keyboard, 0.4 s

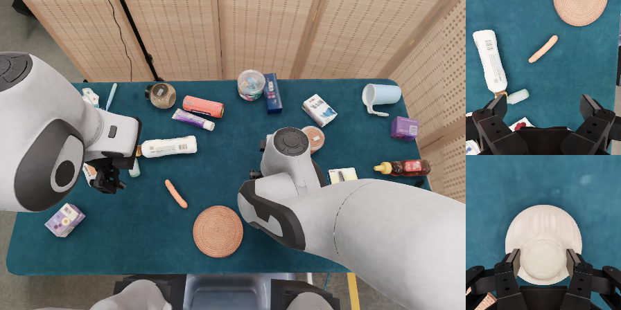R 113 779 202, 0 100 0, 100 0 -7, 51. L -249 542 180, 0 100 1, -6 1 -100, 82. Camera 854, 0 93 36, 100 1 0

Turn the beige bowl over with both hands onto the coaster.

R> a1 r49 x40 L> d11 r5 w5 k7 q3 l6 x43
